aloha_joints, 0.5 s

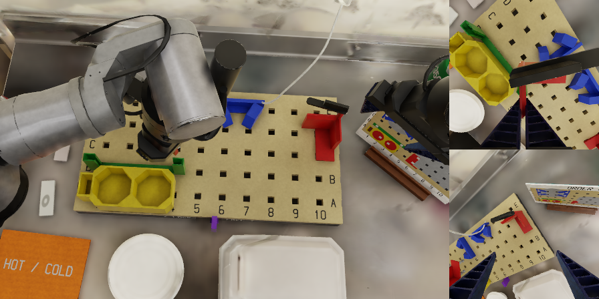R joints -68 -81 40 -107 -91 84 -11, 426 -253 240, 33 11 -94, -51 -82 -28, 92. L joints -84 40 -57 -92 75 105 -33, 407 95 164, 12 17 -98, 81 -59 0, 8. Camera 149 13 857, 34 -2 -94, 5 -100 3
[-1.473, 0.700, -0.991, -1.603, 1.306, 1.836, -0.569, 0.08, -1.187, -1.407, 0.689, -1.872, -1.582, 1.459, -0.195, 0.89]

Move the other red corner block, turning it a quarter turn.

[-1.621, 0.534, -1.069, -1.557, 1.437, 1.864, -1.115, 0.00, -1.187, -1.407, 0.689, -1.872, -1.582, 1.459, -0.195, 0.89]
